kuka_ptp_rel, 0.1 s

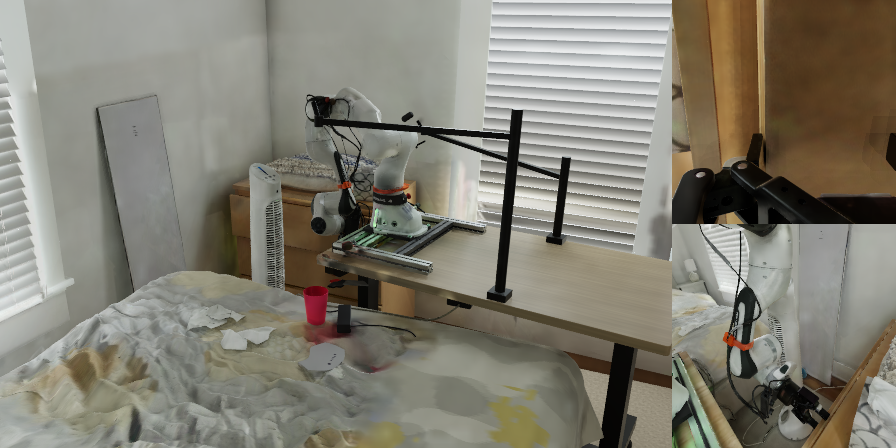R joints -12 60 4 -131 -110 99 100, 333 -265 81, 13 -95 -29, -3 29 -96, 89. Camera -1172 2116 1073, 52 -78 -33, -83 -56 0

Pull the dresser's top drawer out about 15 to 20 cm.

PTP_REL {A1 0.71, A2 0.09, A3 0.98, A4 -0.22, A5 1.28, A6 -0.53, A7 0.39}
